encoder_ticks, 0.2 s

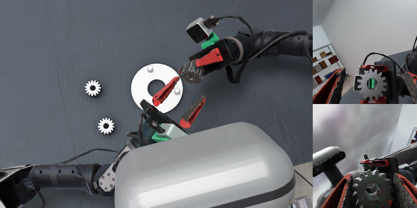R joints 5 143 -89 110 -73 -57, 343 -84 258, -25 77 59, 3 61 -79, 42. L joints 7 150 -37 141 47 -50, 297 -58 280, 54 -80 25, -65 -59 -48, 66. Camera 156 44 1018, 18 -5 -98, -26 -96 0
2106,3670,1032,3300,1221,1402,42,2123,3755,1628,3653,2588,1481,66

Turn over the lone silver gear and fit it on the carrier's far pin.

2110,3672,1034,3305,1215,1401,30,2121,3754,1628,3655,2585,1483,66
